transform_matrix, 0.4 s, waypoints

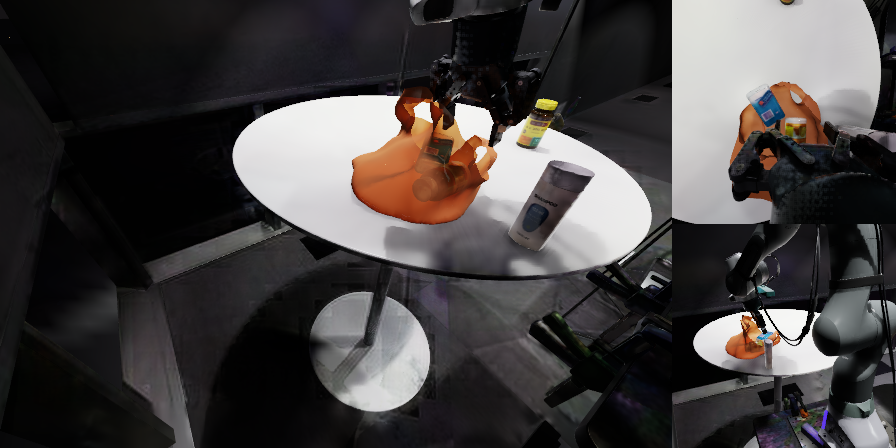R 525 112 108, 1 -33 -94, -100 -4 0, 78. Camera 289 524 253, 64 -44 -62, -54 -84 4
matrix: 0.035 -0.999 0.010 0.525 -0.944 -0.036 -0.328 0.112 0.328 0.002 -0.945 0.108; gripper: 0.078

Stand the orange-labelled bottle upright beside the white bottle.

matrix: 0.035 -0.999 0.009 0.526 -0.944 -0.036 -0.328 0.147 0.328 0.003 -0.945 0.022
